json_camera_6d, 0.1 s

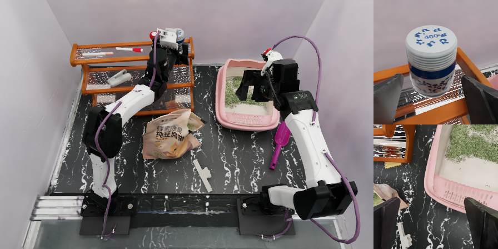R 226 -119 836, -27 -38 89, 96 -5 28, 87. L -41 -313 929, 26 -87 41, 96 23 -14, 78. Camera 963, 0 -50 -86
{"right": {"position": [0.226, -0.119, 0.836], "rotation": [0.062, -0.925, -0.374, 0.960, -0.048, 0.277], "gripper": 0.087}, "left": {"position": [-0.041, -0.313, 0.929], "rotation": [-0.029, -0.433, -0.901, 0.964, 0.226, -0.139], "gripper": 0.078}}

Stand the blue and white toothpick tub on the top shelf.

{"right": {"position": [0.226, -0.119, 0.836], "rotation": [0.060, -0.925, -0.375, 0.960, -0.049, 0.276], "gripper": 0.087}, "left": {"position": [-0.043, -0.317, 0.919], "rotation": [-0.039, -0.413, -0.910, 0.963, 0.228, -0.144], "gripper": 0.079}}
